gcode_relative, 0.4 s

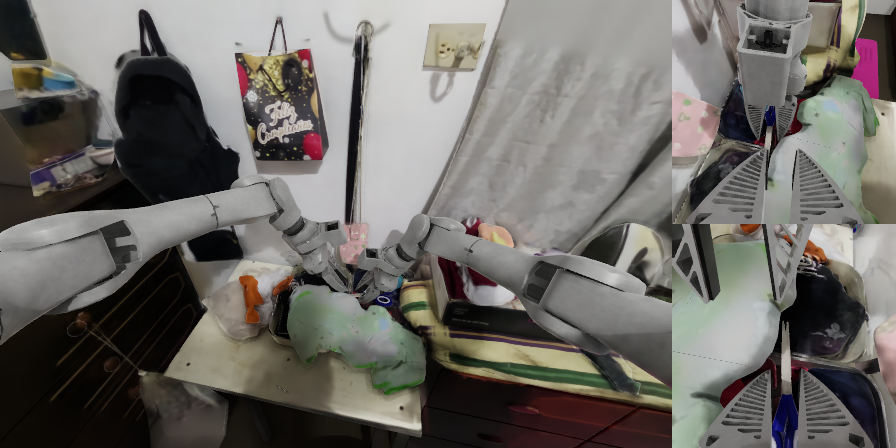R 626 -48 65, 14 44 -89, 99 -1 15, 35. L 585 12 172, 7 -47 -88, -100 -4 -6, 35. Base. Camera 55 27 766, 81 0 -59, 0 -100 0

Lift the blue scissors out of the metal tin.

T1 G91 G1 X2.5 Y1.1 Z1.6 A0.0 B-0.4 C0.1 S27.1
T2 G91 G1 X-0.6 Y-0.8 Z-0.5 A-0.1 B0.1 C-0.1 S34.4
